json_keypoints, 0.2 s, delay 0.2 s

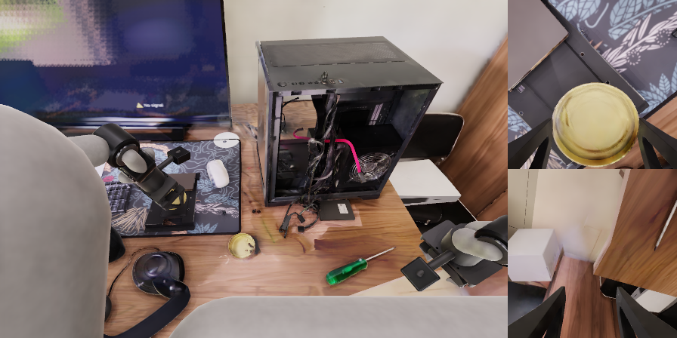R 279 -319 115, 8 -20 -98, 91 41 -1, 42. L 480 281 85, 21 -19 -96, -62 -78 2, 70. Base. Camera 64 60 616, 70 0 -71, 0 -100 0
{"right": {"points": [269.5, -295.3, 232.0, 250.9, -331.5, 115.0, 307.1, -306.5, 114.5]}, "left": {"points": [454.4, 303.7, 199.8, 451.9, 245.7, 85.5, 507.9, 315.9, 84.0]}, "base": [0.0, 0.0, 0.000]}

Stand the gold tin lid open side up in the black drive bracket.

{"right": {"points": [269.5, -295.3, 232.0, 250.8, -331.7, 115.0, 307.2, -306.5, 114.5]}, "left": {"points": [469.7, 324.9, 176.4, 472.0, 271.3, 62.0, 516.5, 336.6, 59.7]}}
